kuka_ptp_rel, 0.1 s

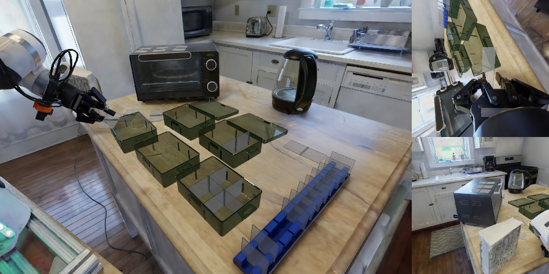R joints -6 10 42 -152 -77 119 67, 393 78 53, 45 -65 -61, -34 51 -79, 36. Camera 9 -560 384, 71 45 -54, 52 -85 -4

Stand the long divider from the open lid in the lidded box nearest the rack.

PTP_REL {A1 0.09, A2 0.23, A3 -0.07, A4 0.08, A5 -0.19, A6 -0.11, A7 0.22}
GRIP(32.4)
